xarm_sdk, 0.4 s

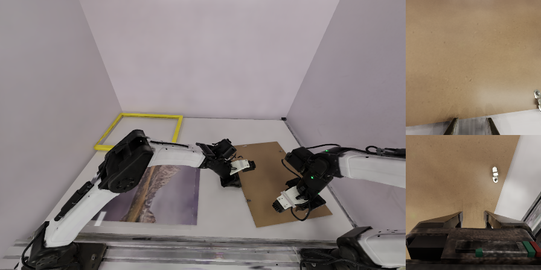R 163 -333 45, -3 0 -100, -93 -37 3, 29. L 267 -149 16, -4 -66 -75, -99 -5 10, 26. Camera -89 6 590, 76 0 -66, 2 -100 1
right.set_servo_cartesian([162.7, -332.9, 44.7, 178.3, 0.5, -68.1])
right.set_gripper_position(270)
left.set_servo_cartesian([266.6, -148.7, 15.5, 172.2, -41.0, -81.9])
left.set_gripper_position(241)

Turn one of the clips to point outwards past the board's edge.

right.set_servo_cartesian([150.5, -394.9, 31.8, 179.2, 0.6, -63.8])
right.set_gripper_position(279)
left.set_servo_cartesian([260.4, -178.2, 42.4, 177.3, -51.0, -84.5])
left.set_gripper_position(236)
